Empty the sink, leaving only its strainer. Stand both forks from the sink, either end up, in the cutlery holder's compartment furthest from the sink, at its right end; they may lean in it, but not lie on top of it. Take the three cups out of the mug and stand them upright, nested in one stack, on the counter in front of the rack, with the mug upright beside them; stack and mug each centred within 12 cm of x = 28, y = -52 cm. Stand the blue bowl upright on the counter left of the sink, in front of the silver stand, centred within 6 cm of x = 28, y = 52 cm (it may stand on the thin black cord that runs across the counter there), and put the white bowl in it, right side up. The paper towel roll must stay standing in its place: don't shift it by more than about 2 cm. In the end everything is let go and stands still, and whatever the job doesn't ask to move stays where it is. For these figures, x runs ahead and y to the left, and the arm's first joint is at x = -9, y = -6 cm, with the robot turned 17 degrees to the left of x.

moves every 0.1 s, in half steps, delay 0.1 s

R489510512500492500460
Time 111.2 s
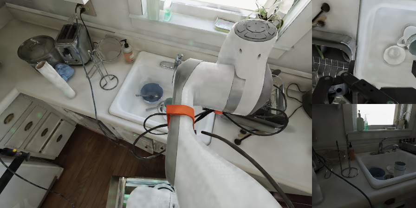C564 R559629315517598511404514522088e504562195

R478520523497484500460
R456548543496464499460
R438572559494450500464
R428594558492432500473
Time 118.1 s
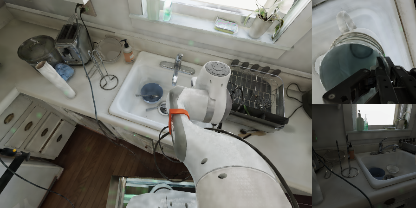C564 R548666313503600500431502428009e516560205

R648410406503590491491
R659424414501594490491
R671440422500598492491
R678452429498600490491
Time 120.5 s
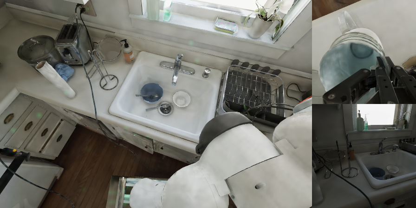C564 R658667273505600493423508563009e542570250

R504498498
R503502497
R501502496
R501502496
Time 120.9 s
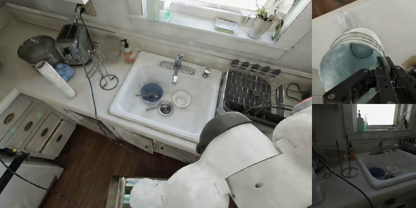C564 R659667273506600494423509563009e542571250

R500500494
R500502494
R500500494500500497515
R500500494500500497515
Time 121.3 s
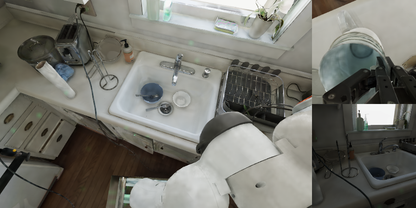C564 R659667273506600494423509563009e542571250

R498500493500500497515
R496500493500500500513
R493492496500500500505
R493484499
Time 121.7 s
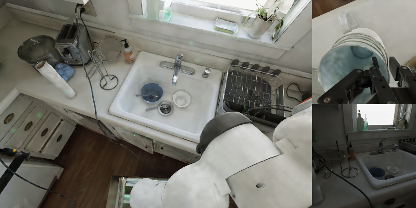C564 R659668272507600494423509563024e542571250

R494478500
R494476500
R493480499
R493484499
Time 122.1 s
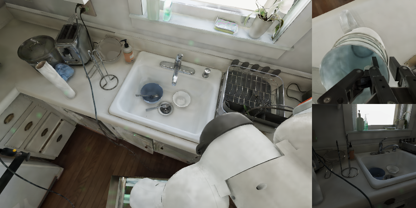C564 R660667273508600495423509563025e542570249

R493486499
R491488497
R491490497
R491490497
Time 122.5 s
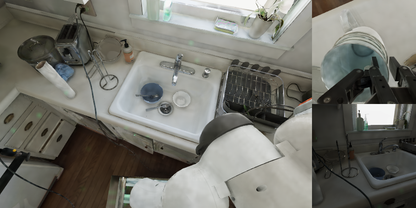C564 R660666273508600495423509563025e541570249

R492492500
R492494500
R494498503
R497500503
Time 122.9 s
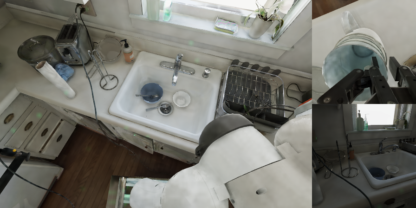C564 R659665272508600494423509563025e541569248

hold
hold
hold
hold
R501502499499502501475
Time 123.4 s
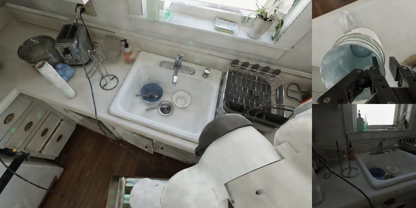C564 R658665273507600494423509563025e541569248

R501502499499502501475
R503500500500502500477
R506500500500500500487
R506502500500500500494
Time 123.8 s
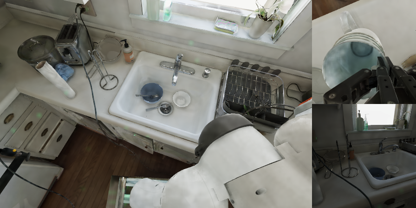C564 R658665272507600494423509563007e541569248

R504502498500500500494
R506500500500500500494
R506500500
R506500500
R503500500
hold
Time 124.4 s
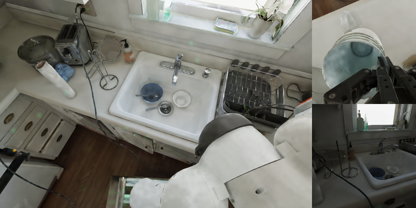C564 R658665273507600494423509563007e541570248

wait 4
R500482500
R500462500
R501420501
R500384503
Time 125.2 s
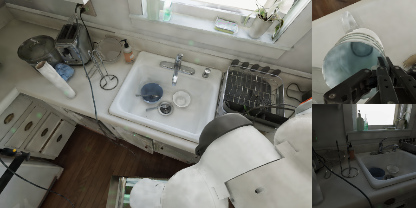C564 R659663272506600494423509563007e541570248

R499344501
R496318499
R477324498
R460340498
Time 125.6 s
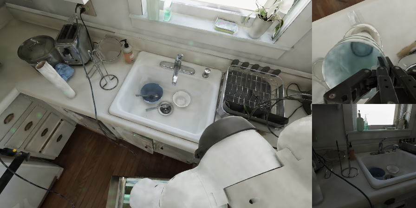C564 R659643273506600495423508563007e539568246

R426392499
R398434505
R374476510
R360502513
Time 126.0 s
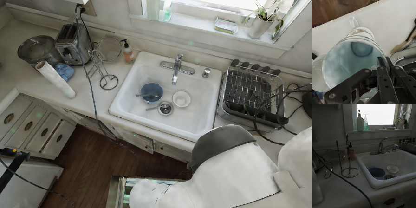C564 R652626272506600493423509564007e534564239

R370548512
R387586508506496497494
R425632506506496494494
R451666505506496494494
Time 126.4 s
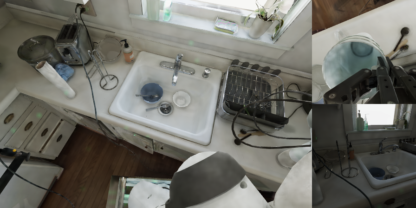C564 R636631273504600492424509564006e525560229

R469672506506496494494
R479664508503496494494
R487630507503498494494
R493602507503498494494
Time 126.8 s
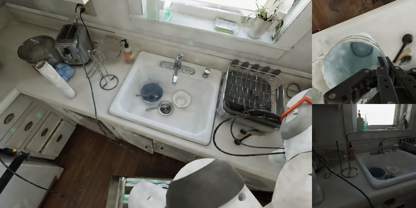C564 R632655273504600492423508564006e524560227

R496568510506500494494
R497546511506500494494
R499534513507500496494
R498530514507498496494
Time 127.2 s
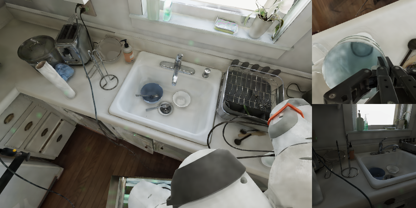C564 R632667272505599491423510563006e526560230

R498528514507498496494
R497528511506498497494
R497526511506498497494
R497524511506498497494
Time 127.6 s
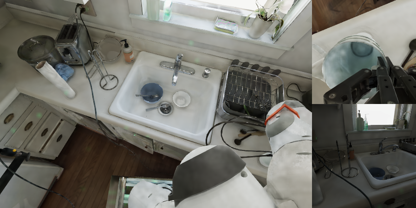C564 R632670273505599491424510564006e527561232

R499518510506496497494
R499512510506496497494
R499508510507496496494
R497504511507496496494
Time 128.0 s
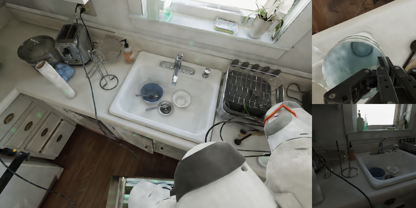C564 R632672273505599491424510564006e528561233

R496504510507496496494
R496504510506496497494
R495504509506496497494
R493500507504496498494
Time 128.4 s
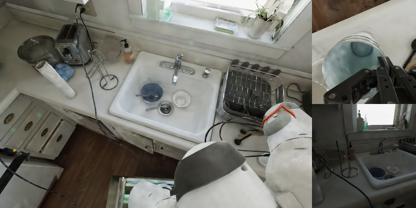C564 R632673273507599492424510564006e528561233

R492496506
R493496504
R493496504
R496496504
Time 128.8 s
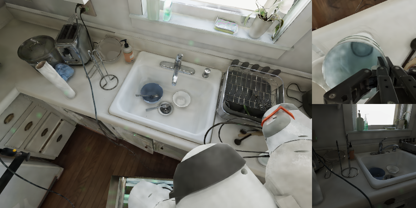C564 R632673274507600494423510564006e527561232

hold
hold
hold
hold
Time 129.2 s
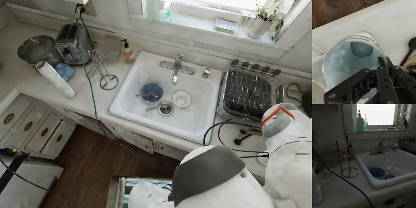C564 R631673274507600494423509563006e527561231

hold
R501502499499500501524
R501500499499500501524
R501500499499500501523
R501500499499500501514
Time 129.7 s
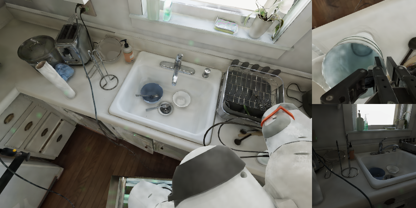C564 R631673274507600494423509563020e527561231

R500480500499500501505
R499460501
R497422500499500501510
R494392500499500501510
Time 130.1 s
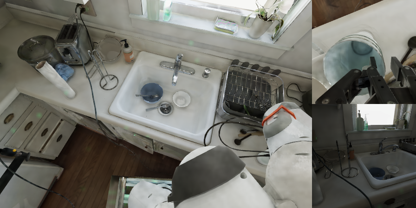C564 R631670275507600495423509563031e526560230

R498388490499504501509
R502398480499508501500
R474442495497512503500
R448480511496514502500
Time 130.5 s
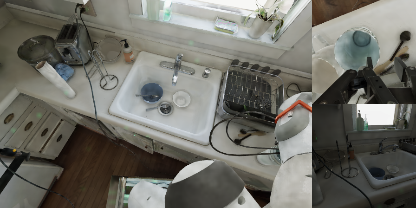C564 R631656276506600497423506563040e524559225

R405514539494518503500
R371532560496520504500
R345542573497522506500
R333542576497522506500
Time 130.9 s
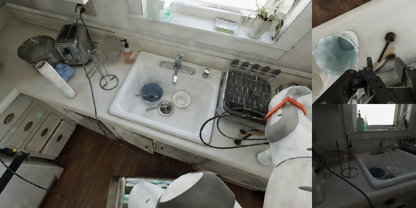C564 R619656283502600497427504568040e520559222

R331542573499524504500
R332542575500524503500
R335542575503524503500
R336544579504526504500
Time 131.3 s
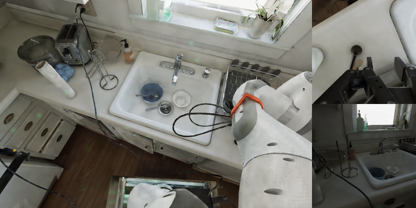C564 R594662297498600496432502574040e516558218

R336544582506526506500
R336546582506526506500
R338546583506526506500
R339546584504528507500
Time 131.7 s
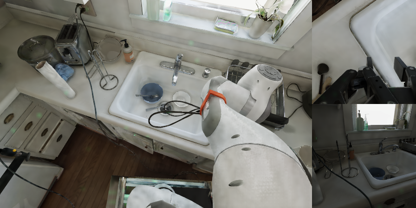C564 R569668310494600498439498579040e513558217

R339546584504528507500
R344548586503528506500
R345552587502528507500
R346556588502528507500
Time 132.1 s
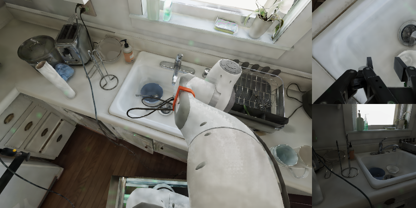C564 R544673323490600502447493585040e512558220

R349560594502528507500
R352564597500528506500
R355568602499526507500
R358572611499526507500
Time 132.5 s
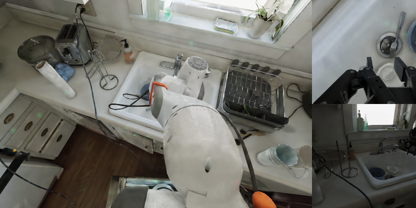C564 R520679336487599505456490589040e510558230

R363580618500526508500
R367586622500528508500
R370594625499528510500
R373598627499528510500
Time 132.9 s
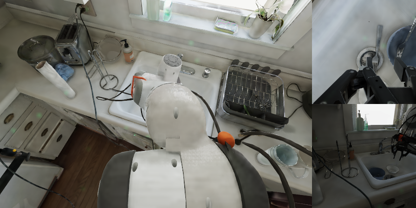C564 R499688351484598509465486593040e507561245

R373602630499528510500
R373606633499528510500
R391614614499524507500
R409624598497520506500
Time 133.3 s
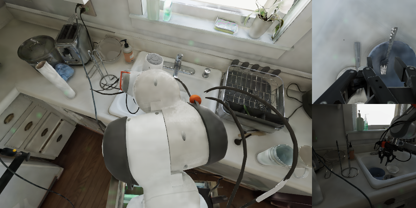C564 R480700367481597511475484595040e503570264

R439612569497516503500
R464598549497512503500
R484566531497510503500
R492538520499508501500
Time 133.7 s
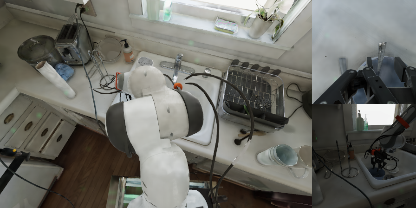C564 R470714376480597512479484596040e499580277

R496518513499508501500
R497510509499508501500
R499510504499508501500
R499512501499508501500
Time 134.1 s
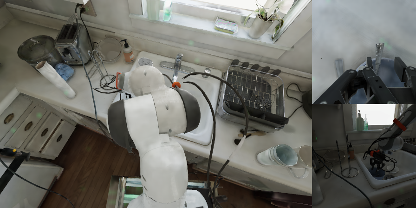C564 R469716378480597512480484597040e499582280

R497514500499506501500
R499512501
R499508501
hold
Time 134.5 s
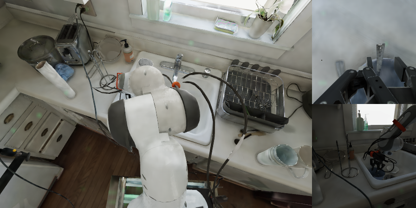C564 R469718378480597512482484597040e499583280

hold
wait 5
R496514502
R492532503
R483560509500498500500
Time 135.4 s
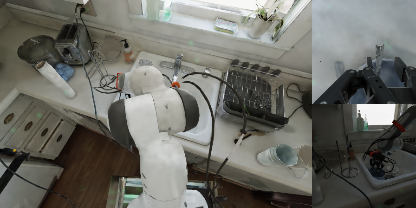C564 R469718379479597512483484597040e499584281

R478584515
R478584517500496500500
R481574520
R486546517
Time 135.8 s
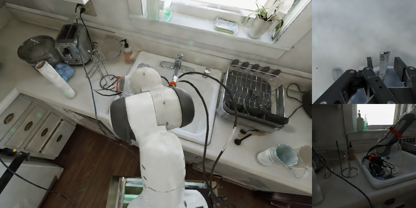C564 R466728379479597512483485597040e498589285

R493522516
R497506511
R499500507
R499500504501496499490
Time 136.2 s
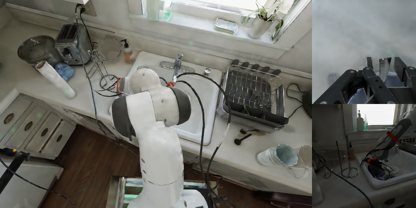C564 R465732381479597512483484597040e497593288

R499502501501496499490
R500502500500496497461
R500504500499496499470
R503504500499496499471
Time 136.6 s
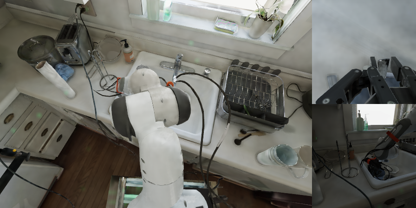C564 R465732381479597512482484597024e497593288

R506504500499498499481
R506504500499498499482
R504502498499500499482
R503502497499500499482
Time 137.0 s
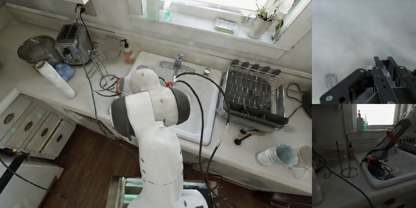C564 R465732381479597512481484597018e496593288

R501502496
hold
hold
hold
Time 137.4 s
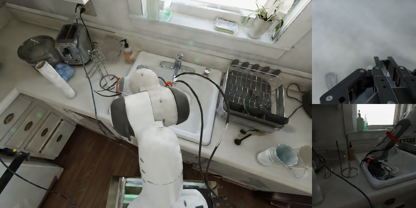C564 R465732381480597512481484597018e496593288

hold
R500480497
R500458497
R504414493
R508370491
R536340462
